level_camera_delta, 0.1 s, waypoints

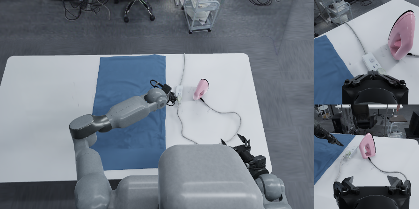R 377 1083 272, -24 58 78, 96 2 27, 89. L 124 1198 557, 38 78 49, 79 0 -61, 0. Camera 1287, 2 93 38, 100 -2 0

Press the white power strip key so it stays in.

L500503505500499501500
